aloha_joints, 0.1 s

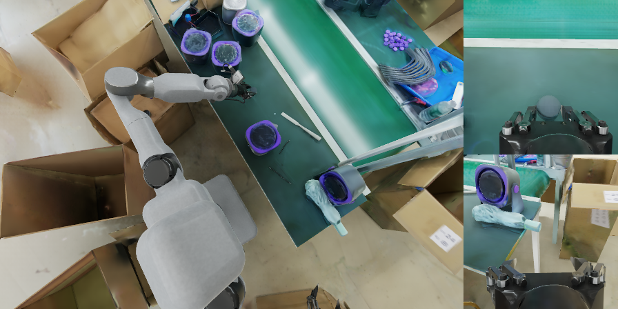R joints -133 52 110 123 49 -34 -53, 291 -445 161, 74 31 -60, 38 -92 -1, 88. L joints 141 1 -91 -109 -103 26 -24, 517 447 37, 67 3 -74, 4 -100 0, 37. Camera 134 -4 1133, 11 19 -97, 87 -50 0
[2.456, 0.011, -1.588, -1.902, -1.791, 0.456, -0.412, 0.42, -2.315, 0.915, 1.914, 2.140, 0.862, -0.597, -0.921, 1.00]

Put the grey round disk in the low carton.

[2.438, -0.168, -1.613, -2.040, -1.777, 0.482, -0.494, 0.00, -2.315, 0.915, 1.914, 2.140, 0.862, -0.597, -0.921, 1.00]
